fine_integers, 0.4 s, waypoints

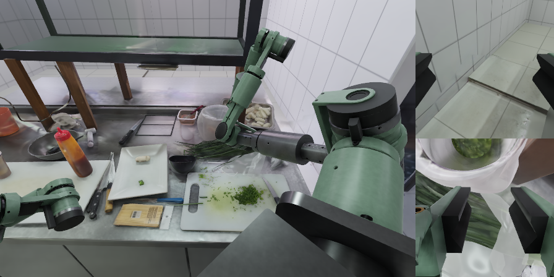R 582 -640 204, 33 -14 -93, -22 -97 7, 32. L 605 341 176, 18 95 -25, 98 -19 0, 74. Base. Head -41 37. Camera 87 -37 631, 60 -53 -60, -66 -75 -1
58202,-63988,20435,29721,-3204,5240,3191,60452,34085,17628,-15545,-12807,-11971,7417,0,0,0,-7145,6525

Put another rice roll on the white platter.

53226,-65454,20302,29731,-6118,5190,3322,60450,34077,17618,-15545,-12805,-11969,7540,0,0,-27,-7136,6525
